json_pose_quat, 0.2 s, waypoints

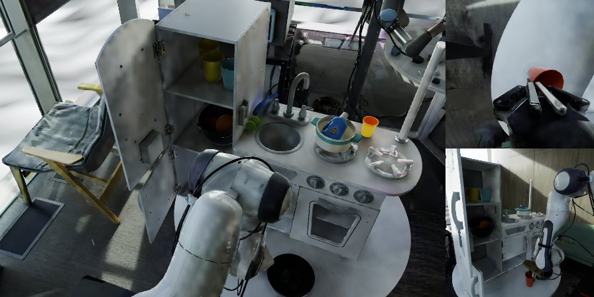R 445 -25 -372, 11 5 -99, 99 12 12, 5. Camera -215 -183 853, 68 26 -69, 36 -93 0
{"arm": {"position": [0.445, -0.025, -0.372], "rotation": [0.026, 0.662, 0.747, 0.057], "gripper": 0.005}}

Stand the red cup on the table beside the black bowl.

{"arm": {"position": [0.446, -0.026, -0.391], "rotation": [0.030, 0.653, 0.755, 0.059], "gripper": 0.000}}
